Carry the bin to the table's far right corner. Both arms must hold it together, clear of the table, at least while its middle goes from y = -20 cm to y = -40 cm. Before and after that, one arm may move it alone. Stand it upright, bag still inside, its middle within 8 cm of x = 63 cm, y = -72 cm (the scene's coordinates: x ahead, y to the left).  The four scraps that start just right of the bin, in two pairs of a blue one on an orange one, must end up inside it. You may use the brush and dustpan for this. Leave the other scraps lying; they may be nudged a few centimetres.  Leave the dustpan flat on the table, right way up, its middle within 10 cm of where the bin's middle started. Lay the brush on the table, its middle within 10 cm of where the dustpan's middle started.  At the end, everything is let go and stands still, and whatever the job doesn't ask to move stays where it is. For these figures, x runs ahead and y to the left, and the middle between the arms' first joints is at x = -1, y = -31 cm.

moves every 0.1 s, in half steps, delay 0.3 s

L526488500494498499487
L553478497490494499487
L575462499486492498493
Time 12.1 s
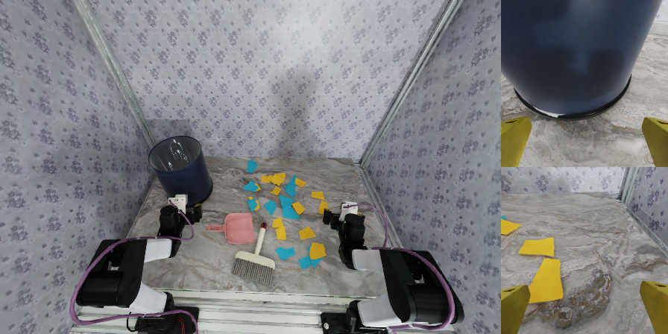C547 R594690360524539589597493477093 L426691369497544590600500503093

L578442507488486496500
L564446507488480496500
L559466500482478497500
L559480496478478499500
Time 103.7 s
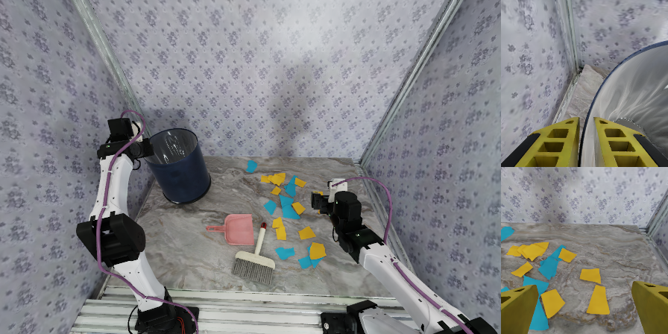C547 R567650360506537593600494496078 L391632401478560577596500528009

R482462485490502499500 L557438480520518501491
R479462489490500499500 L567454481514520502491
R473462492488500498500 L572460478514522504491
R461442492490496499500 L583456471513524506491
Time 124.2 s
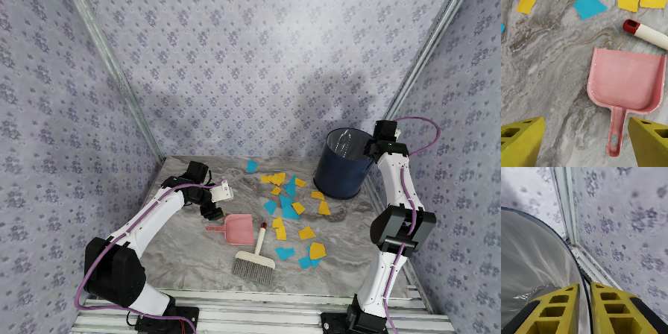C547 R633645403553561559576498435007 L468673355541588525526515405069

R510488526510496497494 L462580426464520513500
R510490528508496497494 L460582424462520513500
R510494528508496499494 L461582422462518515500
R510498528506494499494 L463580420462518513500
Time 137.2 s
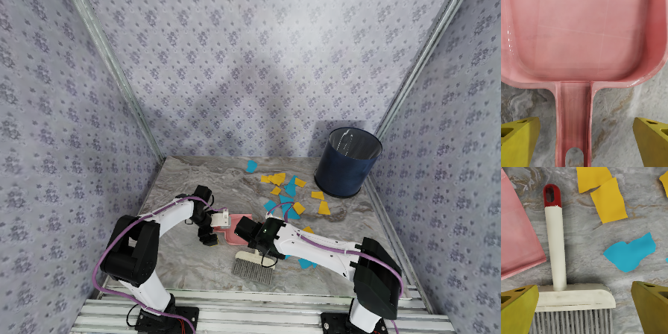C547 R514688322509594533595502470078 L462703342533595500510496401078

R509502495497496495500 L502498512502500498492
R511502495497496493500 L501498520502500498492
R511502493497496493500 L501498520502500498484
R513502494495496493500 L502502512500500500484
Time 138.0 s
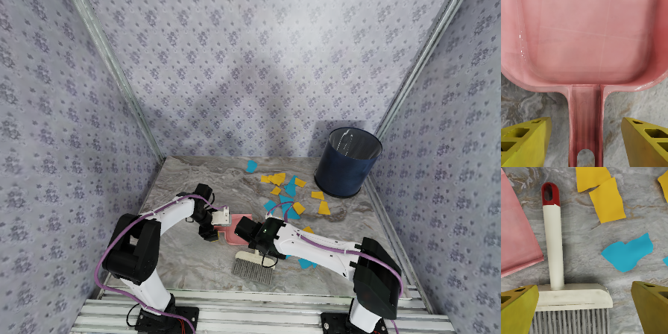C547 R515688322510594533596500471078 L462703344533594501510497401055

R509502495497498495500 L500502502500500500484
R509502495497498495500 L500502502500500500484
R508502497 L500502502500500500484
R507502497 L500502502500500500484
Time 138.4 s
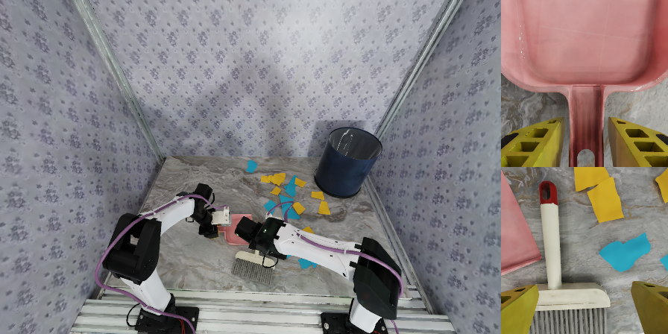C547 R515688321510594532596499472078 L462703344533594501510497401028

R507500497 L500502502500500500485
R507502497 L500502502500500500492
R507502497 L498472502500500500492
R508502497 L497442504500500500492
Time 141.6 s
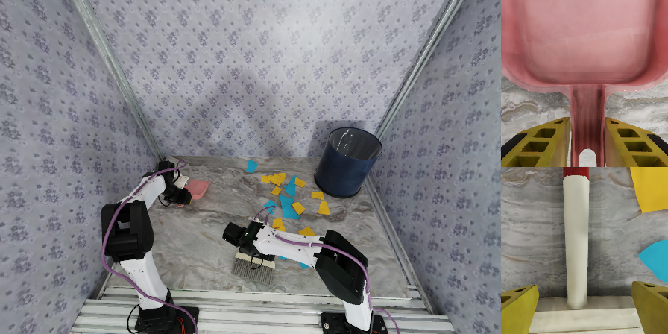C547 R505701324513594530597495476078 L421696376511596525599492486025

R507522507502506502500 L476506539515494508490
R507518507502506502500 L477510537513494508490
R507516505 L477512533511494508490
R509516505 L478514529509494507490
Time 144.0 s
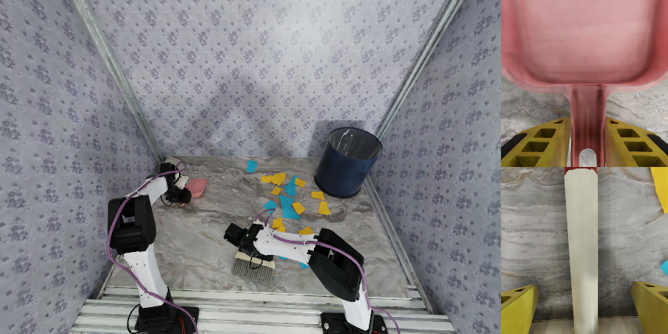C547 R505706326511594531596498472078 L418702383509595530599494489025

L490508503
L490506503
L490508503
L490506503
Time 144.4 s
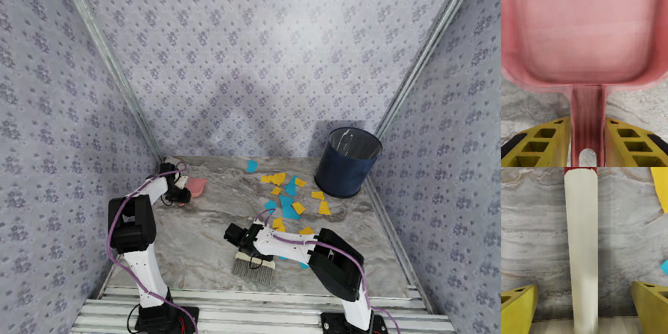C547 R505706326511594531596498472078 L417702384508595531599495490025

L490506503
L490508501
L490506503
R500500500500500500492 L490506501501496504538
R500498502500500500492 L490506501501496504538
R500500502500500500484 L492506503502496502524
R500500500500498500484 L492506503
R500498502500498500484 L492480497
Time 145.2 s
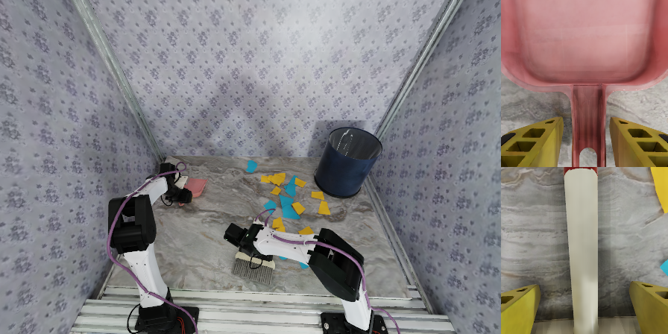C547 R505706326511594531596498472071 L417703383507595531599495491061

R500498502500500500484 L491452493
R500498502500500500484 L495424481
R500498502500500500484 L496398471
R498498502500498500484 L498386471508500503500
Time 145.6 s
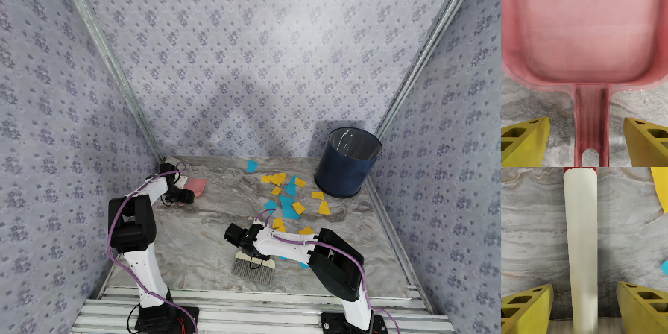C547 R505706326511594531596498472046 L417703383507595530600495491061

R500498502500500500484 L501376464510500503500
R500498502500500500484 L503380454508500503500
R500498502500500500485 L503402452506500503500
R500498502500498500492 L503412452
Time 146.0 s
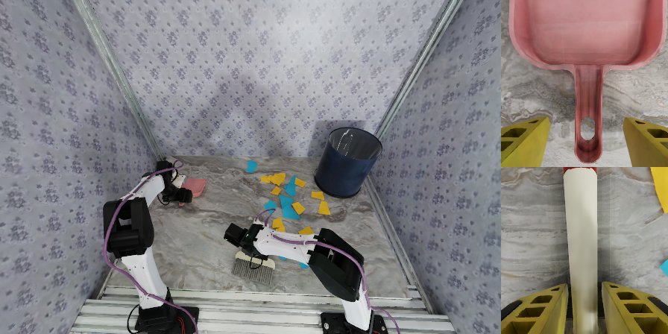C547 R505706326511594531596498472023 L417693379507595529600495492061

R500498502500498500492 L503420454
R498498502500500500492 L501438464
L499450476
R498470502 L496462485
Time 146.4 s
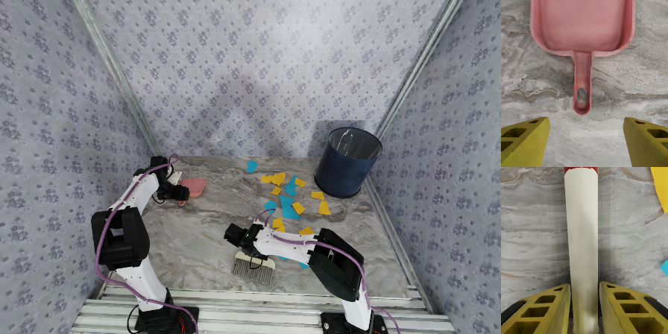C547 R505706326511594531596498472023 L418683373507595529600495492061

R498442502 L497466490506500503500
R486418514500494500490 L497464493508500503500
R472398526502488502490 L497464493508500503500
R474410527502488502490 L497464493508500503500
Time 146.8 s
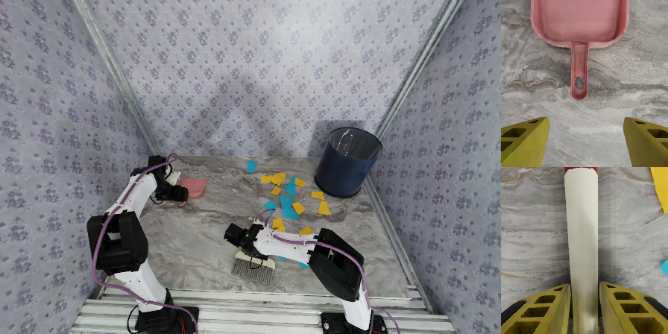C547 R505706325512594531596497472023 L418681371507596528600495492061

R471440536500478498490 L497464493508500503500
R465470544497468493490 L497464493508500503500
R466486542495468493490 L497464493508500503500
R457492546497464495490 L497468495508500503500
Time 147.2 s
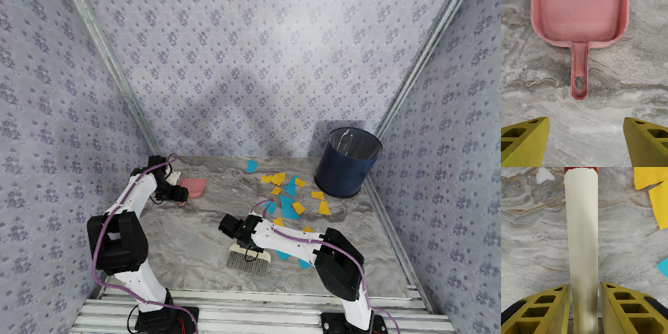C547 R499694330507594534597501476023 L418681371507596528600495492061

R450492549496462497490 L496476497506500503500
R447488547498464500490 L496490499
R449498545498464502490
R456508538496464499490
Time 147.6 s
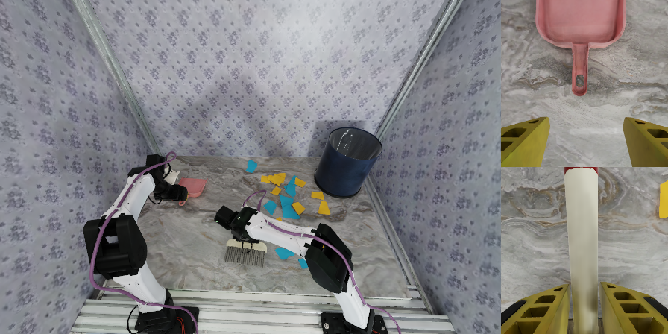C547 R494695337506594534599498487023 L418678370507595531600495492061

R466504527496470501490
R466508525497478504490
R469506520499486506490
R466506523501490508490
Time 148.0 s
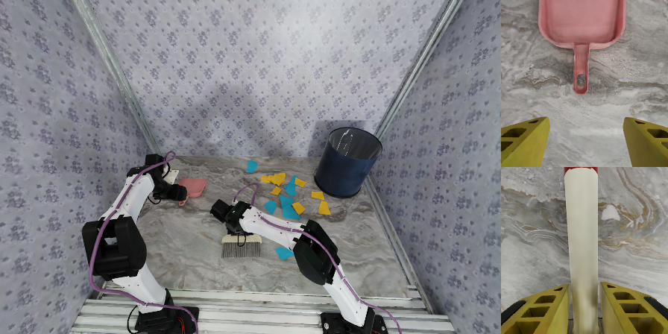C547 R488698343503594533600496502023 L418677370506595531600496492061

R471502520503492508490
R473500520503494508490
R473494520505494511490
R473496518503496510490
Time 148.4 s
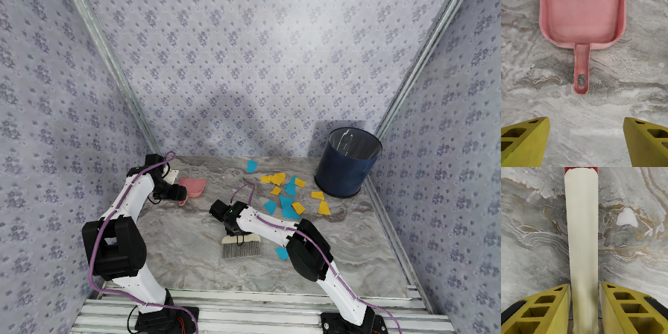C547 R486703345504595531600493507023 L417677370506595531600496493061

R473496518503496510490
R475500519503496508490
R475502519503496508490
R478502515503496508490
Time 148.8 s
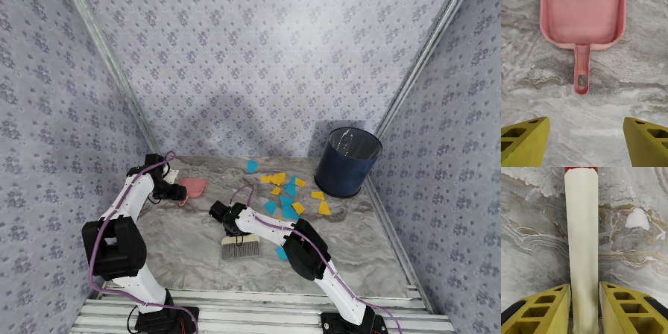C547 R485706345504595531600494508023 L417677370506595531600496493061

R482502514503496507490
R482502512501496506490
R484502512501496506490
R486502510501496506490
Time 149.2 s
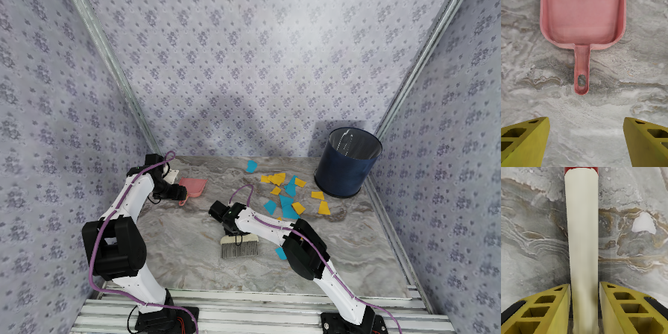C547 R484706346502595532600495507023 L417677370506595531600496493061

R486502510501496506490
R486502510499496504490
R489502508
R489502508
R489502508
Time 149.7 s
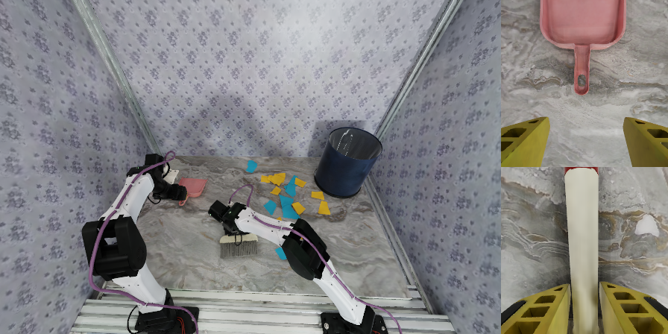C547 R483706347501595533600496507023 L417677370506595531600496492061

R491502509
R491502509499496504540
R491502507499496504540
R491500507499496504525
R491498507
R491498507
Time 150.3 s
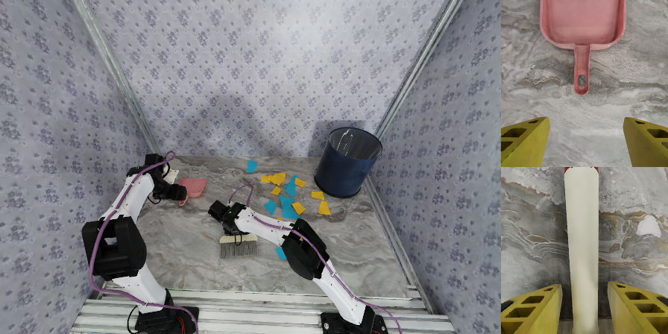C547 R483707347502595532600496507061 L417677370506595531600496492061

R489498507
R489498507
R491498507
R491498507
R492472501
R492446497
R504410486
R514378476501496504500
R533362464501496504500
R544346458503496508500
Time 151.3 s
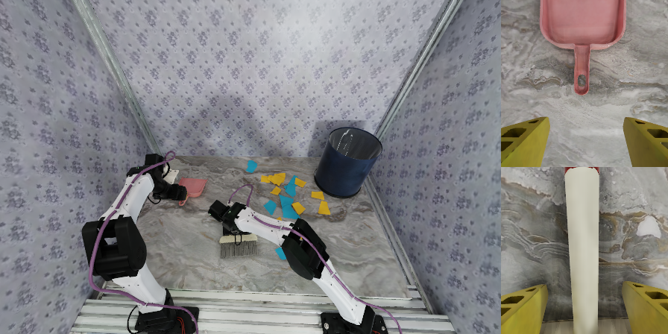C547 R483706347501595532600496508062 L417677370506595531600496492061

R546358460503498508500
R546390458
R531436468
R524468473496496497500
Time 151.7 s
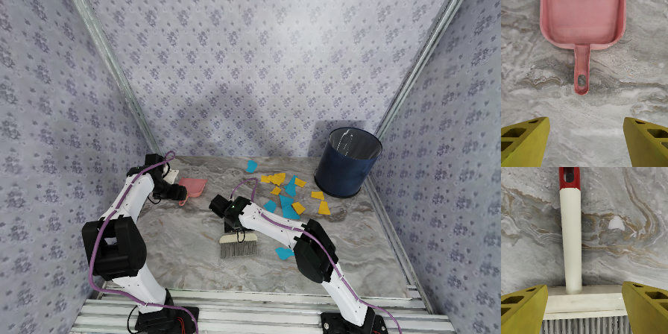C547 R488688343499594534600498508062 L417677370506595531600496492061

R515478480
R510472483
R506468485
R506468487
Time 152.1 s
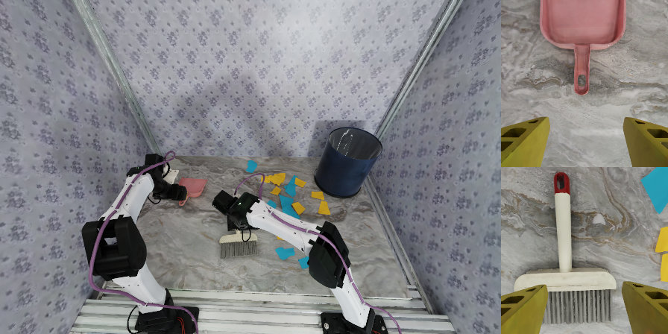C547 R491684341500594533600497508062 L417677370506595531600496492061

R504468486
R506468487
R504468486
R504468486
R506468487
R506466487
R504466486
R504468486
R504466486
R504466486
R504468486
R504466486
R504466486
R506466489
R506466489
R504468486
R504466486
R504466486
R504466486
R504466486
R504466488
R505468491
R503474492
R501482494
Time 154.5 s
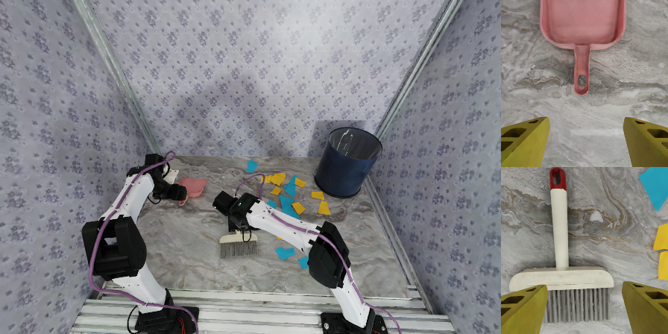C547 R492684341501594533600496508062 L417677370506595531600496492061

R501488494
R501488494
R501488494
R501488494
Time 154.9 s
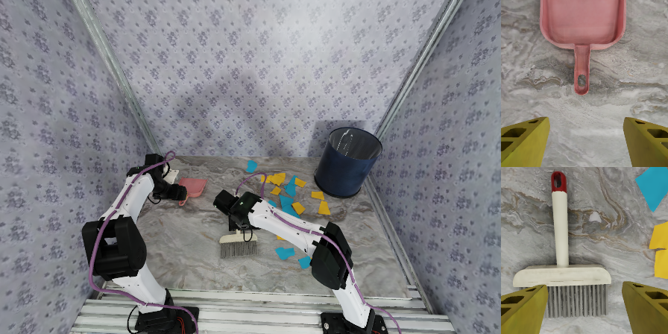C547 R492682340500594533600497508062 L417677370506595531600496492061

R501488494
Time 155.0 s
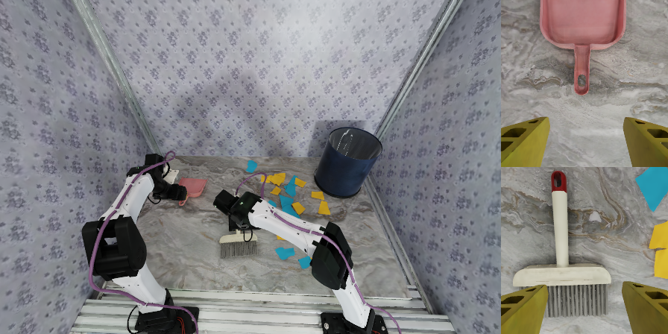C547 R492682340500594533600497508062 L417677370506595531600496492061

done
